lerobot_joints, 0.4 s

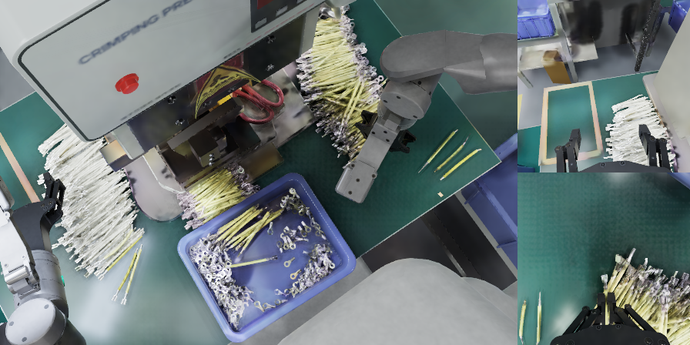R joints 86 67 -121 -118 -3 24 56, 274 -259 13, -2 3 -100, 89 46 0, 3. L joints 5 22 3 -125 -36 59 15, 473 218 146, 82 -14 -55, -16 -99 2, 72. Camera 138 61 1070, 19 -13 -97, -57 -82 0
{"right_j1.pos": 86.0, "right_j2.pos": 66.7, "right_j3.pos": -121.5, "right_j4.pos": -117.9, "right_j5.pos": -3.2, "right_j6.pos": 23.9, "right_j7.pos": 55.7, "right_grip.pos": 5, "left_j1.pos": 5.2, "left_j2.pos": 22.0, "left_j3.pos": 2.6, "left_j4.pos": -125.5, "left_j5.pos": -36.1, "left_j6.pos": 59.5, "left_j7.pos": 15.4, "left_grip.pos": 100}

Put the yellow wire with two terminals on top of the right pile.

{"right_j1.pos": 90.2, "right_j2.pos": 69.6, "right_j3.pos": -120.1, "right_j4.pos": -121.1, "right_j5.pos": -2.9, "right_j6.pos": 23.7, "right_j7.pos": 60.5, "right_grip.pos": 0, "left_j1.pos": 5.2, "left_j2.pos": 22.0, "left_j3.pos": 2.6, "left_j4.pos": -125.5, "left_j5.pos": -36.1, "left_j6.pos": 59.5, "left_j7.pos": 15.4, "left_grip.pos": 100}
